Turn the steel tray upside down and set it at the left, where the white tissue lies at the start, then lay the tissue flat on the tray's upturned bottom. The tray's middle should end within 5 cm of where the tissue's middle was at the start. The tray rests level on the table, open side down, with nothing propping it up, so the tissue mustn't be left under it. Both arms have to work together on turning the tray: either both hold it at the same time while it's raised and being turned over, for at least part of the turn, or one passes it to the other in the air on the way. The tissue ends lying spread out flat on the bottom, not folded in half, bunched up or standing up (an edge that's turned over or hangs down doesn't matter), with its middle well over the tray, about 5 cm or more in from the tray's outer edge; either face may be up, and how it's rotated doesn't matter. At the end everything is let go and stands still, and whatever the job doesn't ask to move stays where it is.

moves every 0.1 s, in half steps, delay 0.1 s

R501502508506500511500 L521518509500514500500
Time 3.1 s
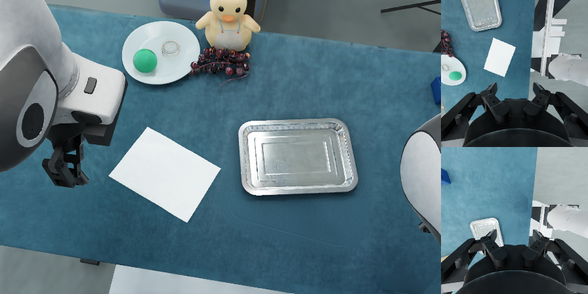C565 R574649298501600494488494401085e556559186 L449647316501600496485497401085e432560202

R501506518514502524500 L545534520500528500500
R501506520516502528500 L551542521500530500500
R499510524519502534495 L564556525498536500491
R495516525519500538495 L568564527498540500491
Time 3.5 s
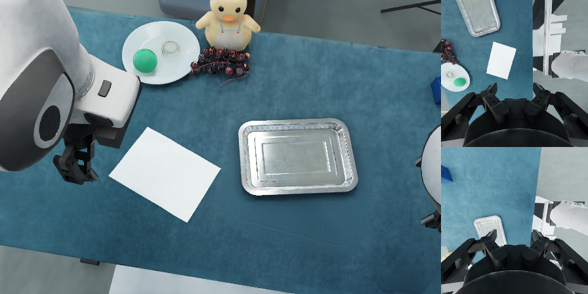C565 R575648301491600500486499401084e558559186 L454650319500600498473498404082e431558206

R491518521519500534500 L560560524498536498494
R491520523519500534500 L564562525498538498496
R490522526521500535500 L566564527498540498500
R489520524519500532500 L560554526498536498500
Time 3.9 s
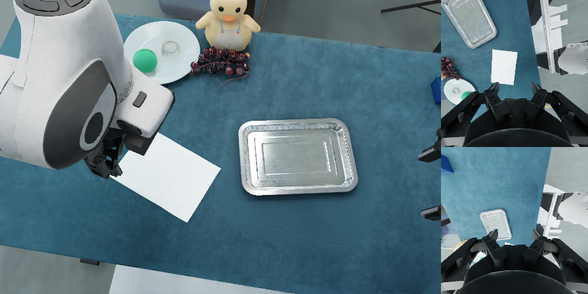C565 R576649304475596510484506401080e561559185 L463658323499600499455498411072e432555215

R491522525519500534495 L566556527498538498495
R492520527519500538495 L571558530498540498495
R493518525517500532500 L563550529497536496500
R496520527519500534500 L569554531497538496500
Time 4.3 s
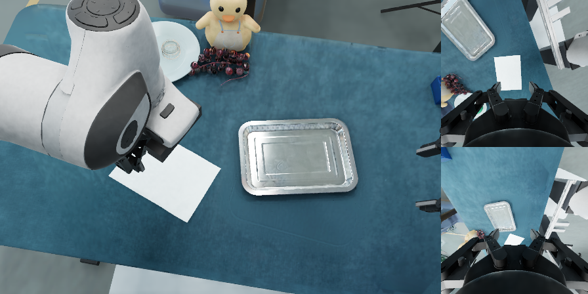C565 R576650307459589519482512402075e566559186 L472665326499600499439499421067e434553224

R494520529521500535500 L572558534496540499500
R494518527519500532500 L565552531496534499500
R496520527519502532496 L569558533496538499492
R496520529519502534500 L573560534498540498492
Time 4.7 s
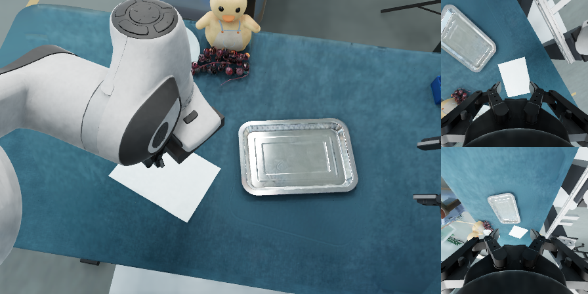C565 R576651311446579527479518404074e571559189 L480671329499600499426499433064e438552234

R496518527518502530500 L565554531498536498494
R498518529519502532500 L569558533498538498500
R499518533521502533500 L572562534498540498500
R500516530518502530500 L563554531498536498500
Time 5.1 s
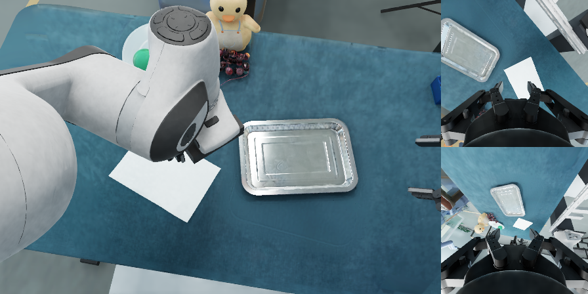C565 R575652314433566535474523406070e576558192 L489678333500600500415500448059e443552245

R503516532518500530495 L567560533498538500491
R503512534519500532495 L570564537498540500491
R502508530516500530500 L563556533500536500494
R504510530516500530500 L563566533500538498500
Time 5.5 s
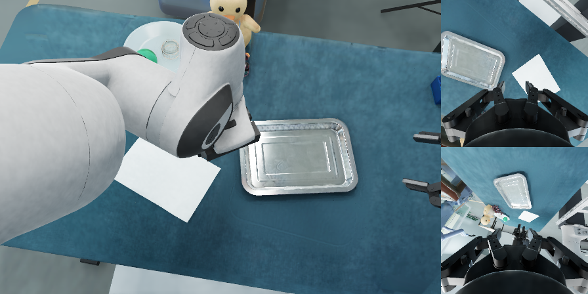C565 R575653317425551542468528410065e581557198 L499685337501600500407500464049e448554254

R506510529516498530500 L559570534501538496500
R506510529516498528500e500482611 L555570533501536496500
R506512529516500524495 L548568527501530494500
R506514527513500518495 L540560523499524494500
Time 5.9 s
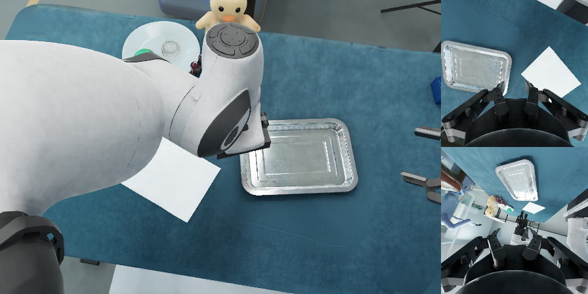C565 R576653320418534547462530412064e584556208 L506693340503600501402503480050e453558263

R505514523510498515500 L533552518499520494500
R505512520508498511500 L529544516499516494500
R504512516505498507500 L524536513499514492500
R504510514505500505500 L522532511499510492500
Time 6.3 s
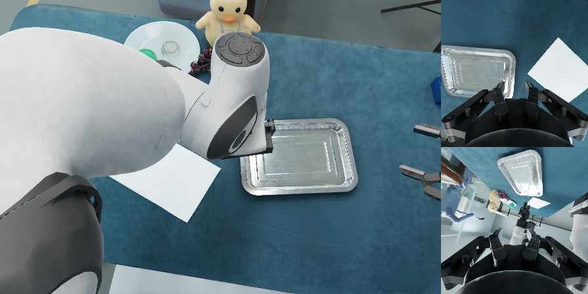C565 R576654322416526548460530414060e582555218 L510699342505600501401505489050e456560269

R502508512505500507500 L518528510499510494500
R502506512505500507500 L516528510499508494500
R502508512505500507500 L516526510499508494500
R502510512505500505500 L515526508499506494500
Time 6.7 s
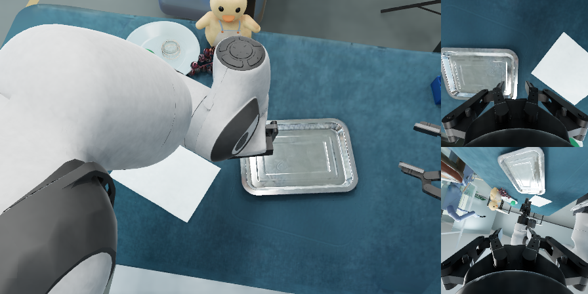C565 R576654323415522549458531414060e580554224 L512701343507600501400507493050e457562271

R501510510 L511520507499504496500
R501510508 L509516505
R501508506 L507512505
R501504506 L507510505
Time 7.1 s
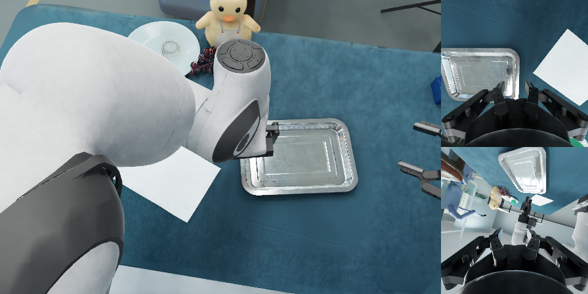C565 R576654324415520549458531415060e578554229 L512703343507600501400508494050e458563273

R501504504 L507510503
R500504502 L505510503
L502508502
L500506502
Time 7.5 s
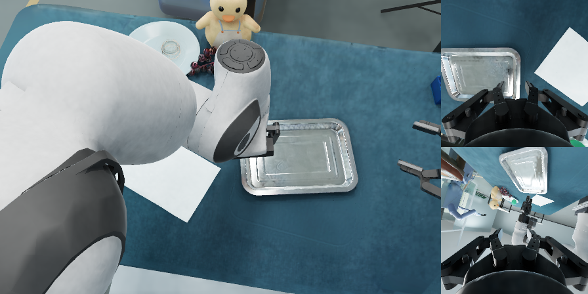C565 R577655324415520549458531415060e577554232 L513704344508600501400508495050e458563274

hold
hold
hold
hold
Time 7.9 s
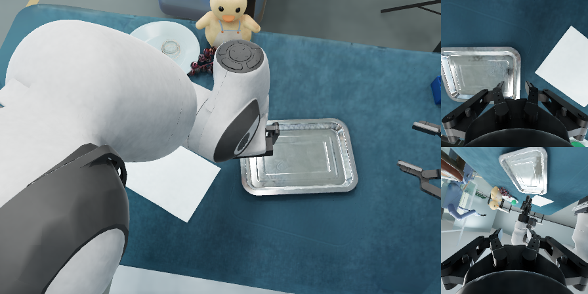C565 R577655324415520549458531415060e577554232 L513704344509600501401509495050e459564275

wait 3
L498516498
L495532497
L495544495
L493546495
L493544495
L493536497
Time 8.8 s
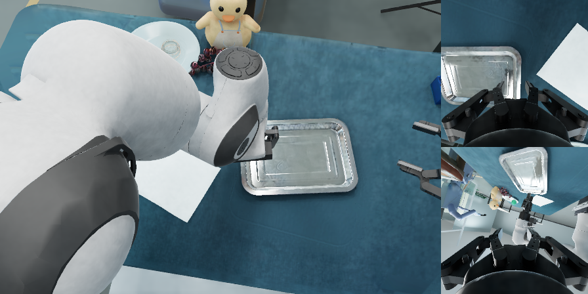C565 R577655325415520549458531415060e577554232 L513710343509600500401509495050e460566277

L494530499
L494526501
L494518503
L494518503
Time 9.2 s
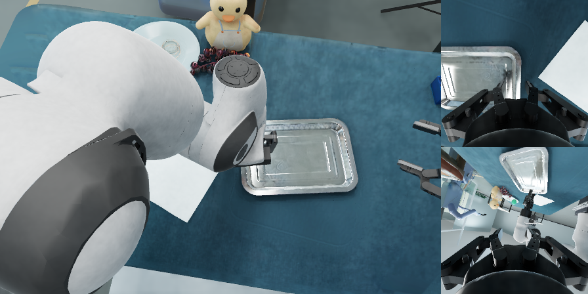C565 R577655325415520549458532415060e577554232 L513713343509600500401509494050e461568280

L495520505
L495520505
L495516505
L495512505
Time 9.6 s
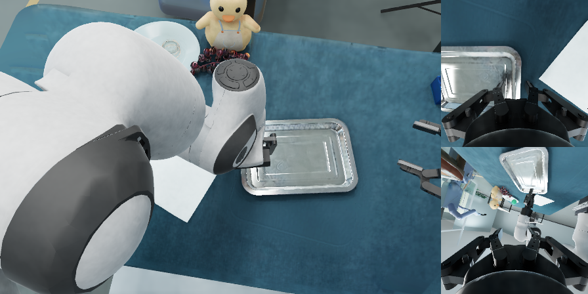C565 R577655325415520549458532415060e577554232 L513715342510600500401510494050e461568281

L495508507
L495506507
L495504507
L495504507
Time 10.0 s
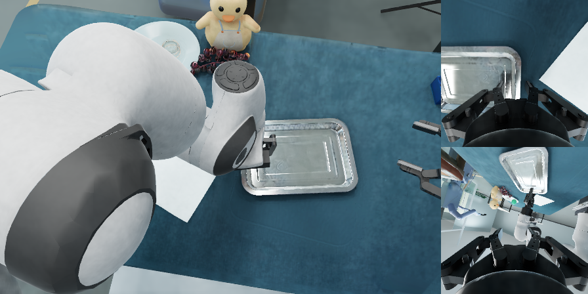C565 R576655324415520549458532415060e577554232 L513716342509600500401509495050e461569281

L495504507
L497504505
L497504505
L497504505
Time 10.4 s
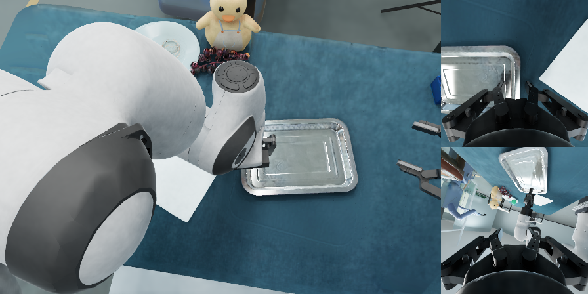C565 R576655324415520549458531415060e577554232 L513716343509600500401509495050e461569281

L499504504
L499504504
L498504502
L500504502
hold
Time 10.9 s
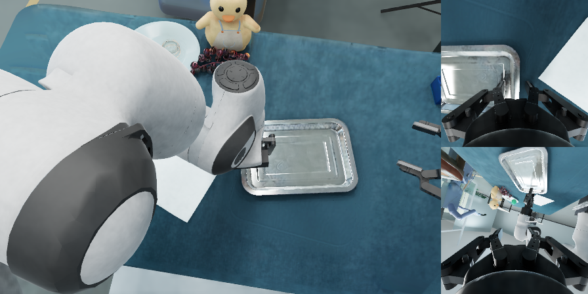C565 R576655324415520549458531415060e577554232 L512716343509600500400509496050e462569281

hold
hold
hold
hold
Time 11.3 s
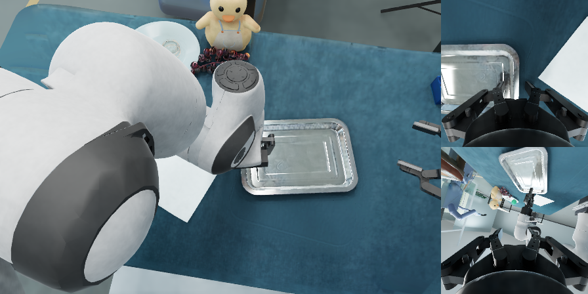C565 R577655324415520549458531415060e577554232 L512716344508600501400508495050e462569281

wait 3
L502500498499500508500
L500500498499500518500
L500500498497500519460
L499500496496500513460
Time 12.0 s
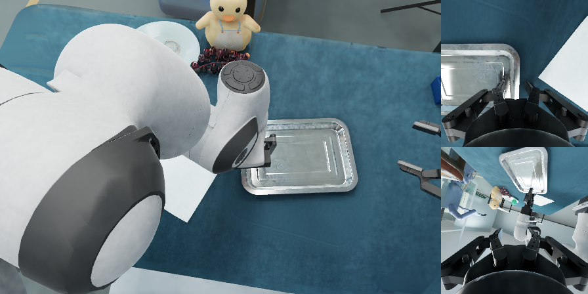C565 R577655324415520549458531415060e577554232 L513716344503600501400503496047e463569281

L495504495495500507460
L487508492495500505463
L482510490495500505472
L486512486495500505479
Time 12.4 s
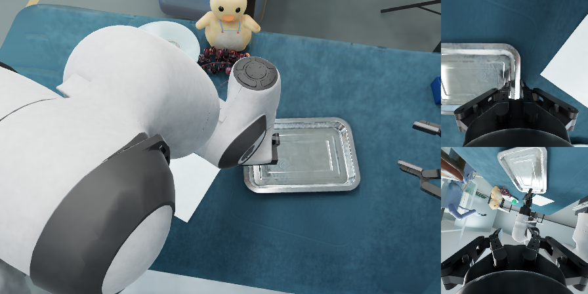C565 R577655324415520549458531415060e577554232 L514715345502600502400502496021e465569280

L486512486495500505479
L486512486495500505479
L486512486495500505490
L486512486495500505490
L486512486495500505490
L486512486495500505490
L488486486495500505490
L490460487495500505490
L496430486495500505490
L502402486495500505490
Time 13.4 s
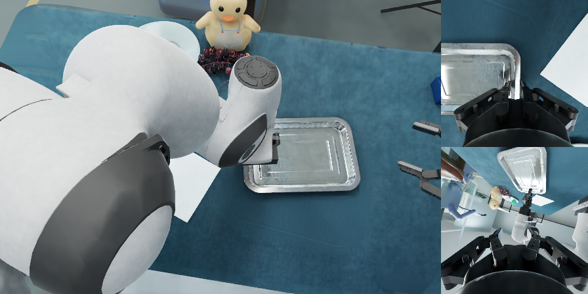C565 R577655324415520549458531415060e577554232 L514714345501600501400501496021e464568279

L504398485
L510386484498498500490
L513384480498496500481
L515386478498494498482
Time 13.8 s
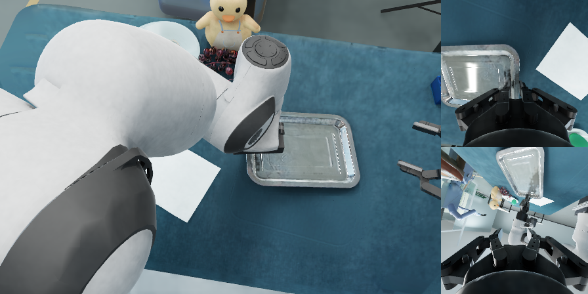C565 R577655324415520549458531415060e577554232 L515702346500600501400500496017e462565274

L517384475498492498483
L519380475498490498484
L519380475496488499485
L518378473495484497486
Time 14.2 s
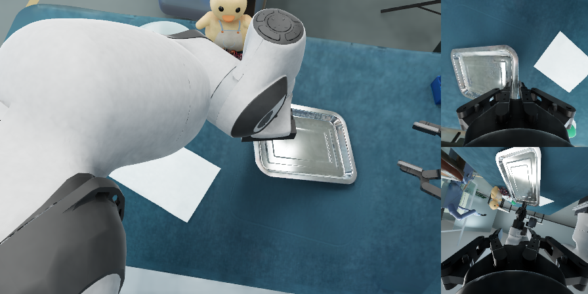C565 R577655324415520549458531415060e577554232 L518688347499600502400499492013e458561268

L518378473495482497487
L516380473495480497488
L514380474495480497489
L512380474495478497490
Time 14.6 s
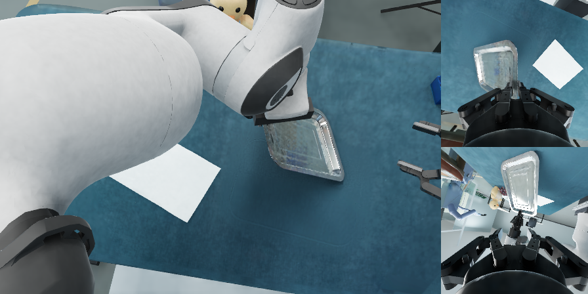C565 R577655324415520549458531415060e577554232 L520673348499600502401499483010e455558262

L513382476495476497490
R479506507 L509382479493474497491
R457512512 L507382481493474497491
R440518519 L508382487495472497493
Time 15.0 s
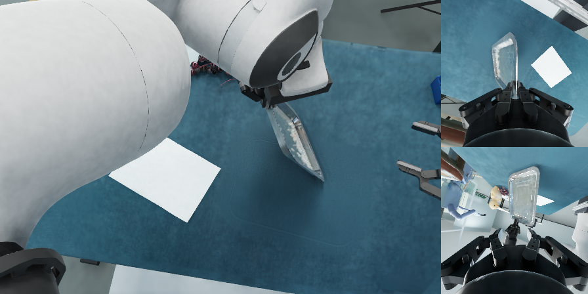C565 R575656324415521548459531414060e577554232 L521659349498600502405499470008e453556259

R431520524 L509378491495470495493
R431520528 L507382493495472495493
R437520529 L503390493495474495493
R449518525 L503404492495478495493
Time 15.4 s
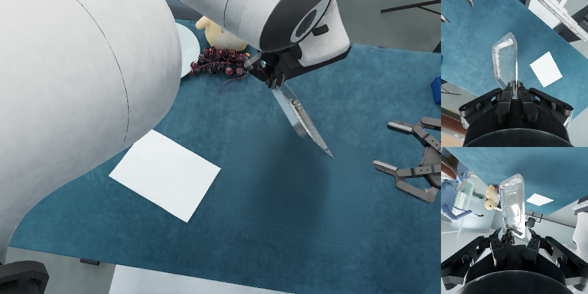C565 R565658326414521547460529413060e577554232 L522645352498600502410499457008e453556258

R457516524504504499500 L502430484495486495493
R465516521504504497500 L503452477495492495493
R469516521504504497500 L502468473495498495493
R473516520504506497500 L502474471495500495493
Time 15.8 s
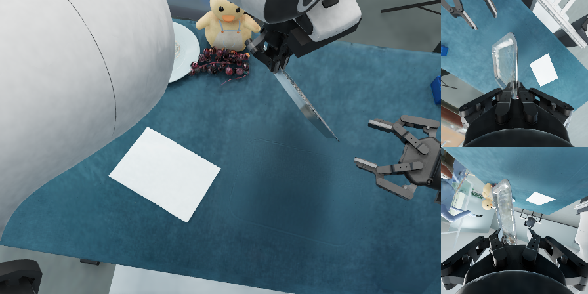C565 R559660328414521546460529413060e575554233 L522640354498600502413499451008e452556258

R475514520506506497500 L502474471495500495493
R476514519506504497500 L502474471495500495493
R478514517504504499500 L503474475495500495493
R480514519504504499500 L501478480
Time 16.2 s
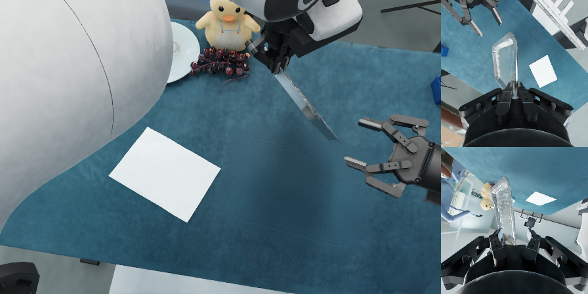C565 R555660329414520547460530413060e575554233 L522638352499600500413499450008e452555257

R482516517504504497500 L500486486
R488516516504504497500 L499496494
R492514515504504497500 L498504498
R496512515504504497500 L498510500
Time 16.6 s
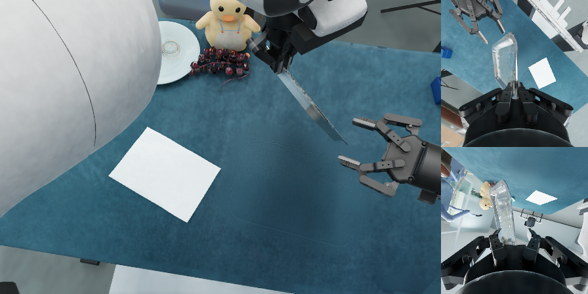C565 R554661329414520547460529413060e574554234 L523635350500600500413500450008e451555255

R498512514504504497500 L498510500
R498512512504504497500 L500508500
R498512512504504497500 L502504502
R497512510 L503502504
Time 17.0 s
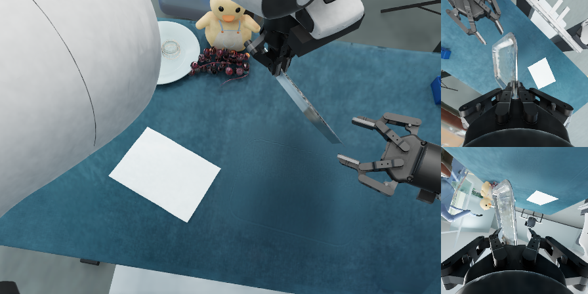C565 R553661330414520548459530414060e574554235 L522637350500600499413499451008e451555255

R499510506 L503500504
R501504504 L503500504
R504500501 L503500504
R504494501 L503500504
